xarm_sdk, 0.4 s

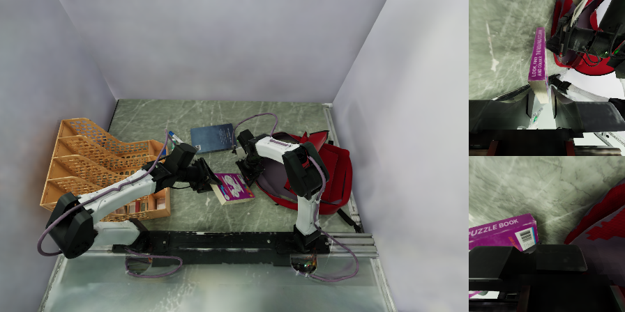R 250 -104 14, -10 23 -97, 51 -82 -25, 0. L 185 27 146, 28 -66 -69, 28 -63 72, 35. Camera -185 -18 960, 52 -2 -85, 0 -100 3
right.set_servo_cartesian([250.4, -103.8, 13.5, -165.6, -2.0, 31.5])
right.set_gripper_position(0)
left.set_servo_cartesian([184.6, 27.4, 146.4, 133.9, 0.6, 23.3])
left.set_gripper_position(349)

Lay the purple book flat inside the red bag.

right.set_servo_cartesian([248.3, -107.4, 9.6, -166.5, -1.3, 31.8])
left.set_servo_cartesian([185.4, 26.3, 145.8, 133.5, 0.7, 23.1])
